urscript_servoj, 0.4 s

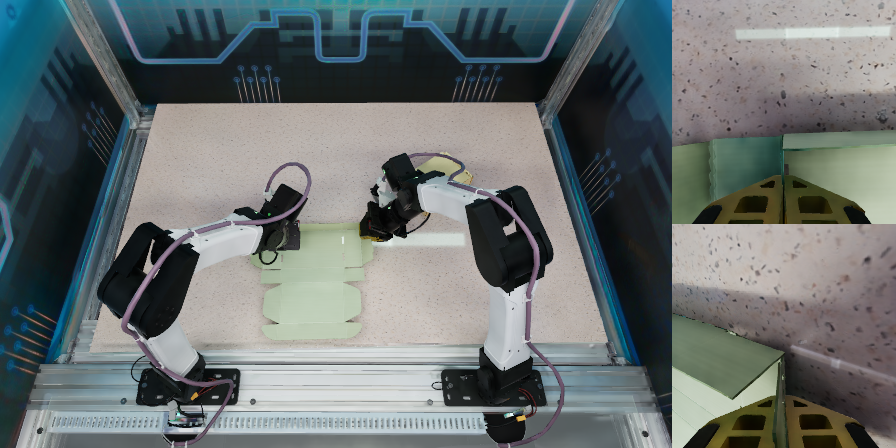R joints 24 116 73 -33 -30 28, 339 -58 21, -2 56 -83, 1 -83 -56, 1. L joints -33 98 54 -21 -15 -29, 332 139 32, 47 0 -88, -1 -100 -1, 1. Camera -167 7 946, 50 0 -86, 0 -100 0
servoj([0.4209, 2.0186, 1.2810, -0.5773, -0.5269, 0.4841]) # right
rq_move(253) # right
servoj([-0.5766, 1.7099, 0.9348, -0.3737, -0.2612, -0.5053]) # left
rq_move(253) # left

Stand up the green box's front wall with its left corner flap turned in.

servoj([0.4207, 2.0126, 1.2719, -0.5787, -0.5286, 0.5028]) # right
rq_move(255) # right
servoj([-0.5793, 1.6924, 0.9189, -0.3316, -0.2757, -0.5120]) # left
rq_move(255) # left
